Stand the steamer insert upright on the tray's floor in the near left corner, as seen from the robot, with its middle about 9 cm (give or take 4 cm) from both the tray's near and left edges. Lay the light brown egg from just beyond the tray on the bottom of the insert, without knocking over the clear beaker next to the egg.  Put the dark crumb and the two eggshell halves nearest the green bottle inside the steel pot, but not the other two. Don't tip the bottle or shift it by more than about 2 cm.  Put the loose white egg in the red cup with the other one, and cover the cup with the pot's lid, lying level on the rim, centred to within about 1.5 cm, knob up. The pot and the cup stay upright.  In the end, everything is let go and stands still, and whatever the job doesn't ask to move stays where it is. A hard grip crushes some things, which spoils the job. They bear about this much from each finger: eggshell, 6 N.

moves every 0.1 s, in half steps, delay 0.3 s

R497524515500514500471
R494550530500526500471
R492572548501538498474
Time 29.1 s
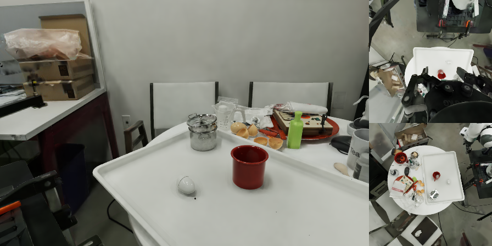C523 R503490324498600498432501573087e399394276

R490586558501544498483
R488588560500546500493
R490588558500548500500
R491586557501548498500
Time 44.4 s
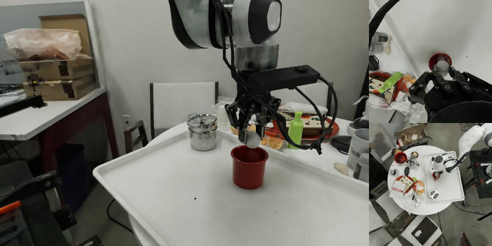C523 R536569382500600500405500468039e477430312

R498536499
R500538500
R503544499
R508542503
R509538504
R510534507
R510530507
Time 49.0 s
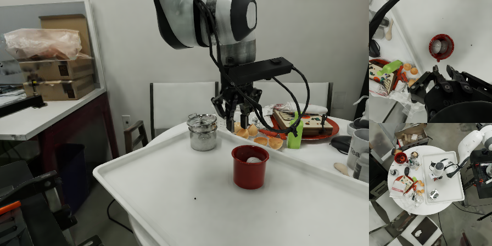C523 R530567397505600502407506465033e474430320

R453466569496498499500
R455468573495498497500
R457472575495498497500
R458476576495498497500
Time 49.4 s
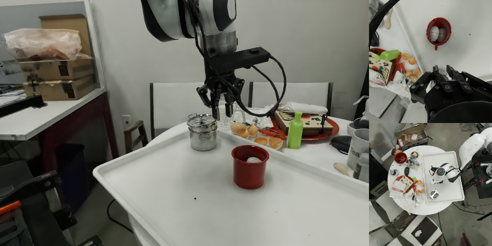C523 R522563408507600502407507463033e470428325

R475482551494498498500
R481488545494498498500
R486494541
R486500541496498499500
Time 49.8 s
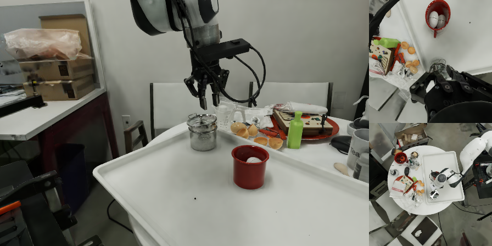C523 R514559420509600503408509461033e466428330

R489504534
R491512530
R495516525
R499518523496500499500
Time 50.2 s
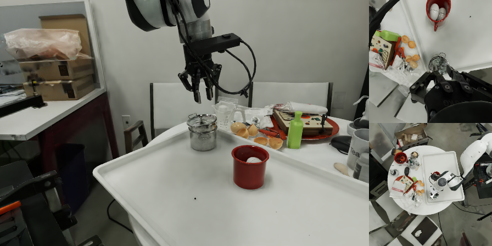C523 R511556426510599503409510460033e464428333

R500518522
R498516521
R501516520
R501514520494500498500
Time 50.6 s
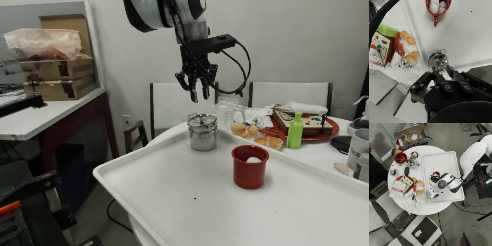C523 R509557430510599503409510459033e464430336

R503514517494500498500
R505512511494500498500
R505510506
R508508503
